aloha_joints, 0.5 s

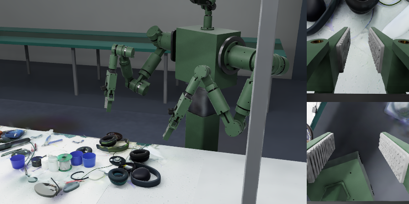R joints 136 -94 64 102 16 -137 -125, 467 -352 132, 17 -3 -99, -34 -94 -2, 59. L joints -105 -101 156 -129 9 123 -22, 441 144 138, 39 -21 -89, -61 -79 -8, 24. Torso joints 147. Base. Camera 1417 1312 863, -57 -74 -34, -79 61 0
[-1.828, -1.757, 2.715, -2.248, 0.151, 2.151, -0.391, 0.28, 2.381, -1.638, 1.113, 1.778, 0.274, -2.385, -2.187, 0.70, 0.147, 0.000, 0.000, 0.000]

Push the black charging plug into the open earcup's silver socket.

[-1.824, -1.902, 2.812, -1.972, 0.156, 1.924, -0.233, 0.28, 2.485, -1.729, 1.124, 1.481, 0.255, -2.280, -2.063, 0.73, 0.147, 0.000, 0.000, 0.000]
